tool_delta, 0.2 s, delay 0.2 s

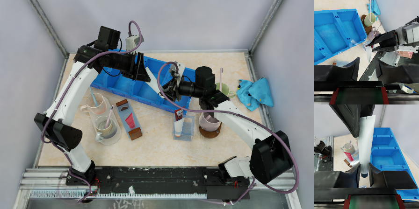R 2 706 465, -93 19 33, 34 3 94, 25. L -66 644 485, 78 59 22, 58 -53 -62, 48. Camera 964, -2 87 49, 100 3 0

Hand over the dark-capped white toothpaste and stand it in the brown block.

R500500500500500500475 L505502511501504502501
